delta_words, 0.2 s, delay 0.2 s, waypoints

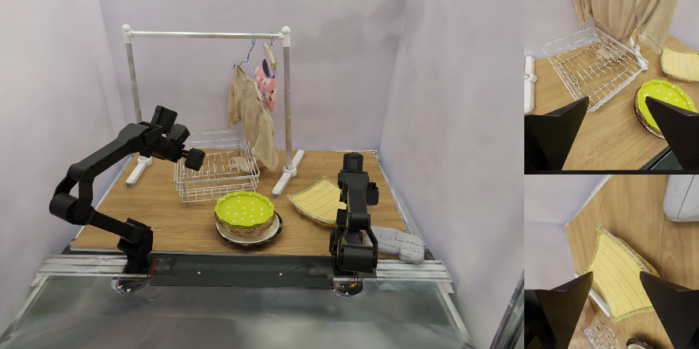R 282 718 1015, 16 71 68, -16 70 -69, 68. L -235 587 1054, 38 67 64, 86 0 -50, 84. Camera 822, 0 52 85, 100 0 0

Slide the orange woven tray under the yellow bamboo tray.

R right 22 up 58 away 7 tipnear 3 cw 4 tipleft 1 open 1 L right 0 tipaway 0 open 2
